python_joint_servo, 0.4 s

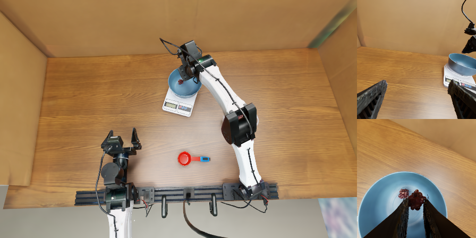R joints 24 136 129 -53 3 -3, 546 -19 147, 51 16 -85, 43 -90 9, 18. L joints 4 1 1 -4 3 -5, 245 256 185, 100 1 -9, 2 -99 10, 89. Camera 31 26 908, 34 0 -94, -4 -100 -2
right.servo_j([0.425, 2.380, 2.259, -0.926, 0.052, -0.048])
right.gripper.move(0.018)
left.servo_j([0.074, 0.022, 0.010, -0.074, 0.056, -0.094])
left.gripper.move(0.089)

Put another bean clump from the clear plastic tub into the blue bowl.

right.servo_j([0.440, 2.469, 2.244, -0.883, 0.084, -0.034])
right.gripper.move(0.006)
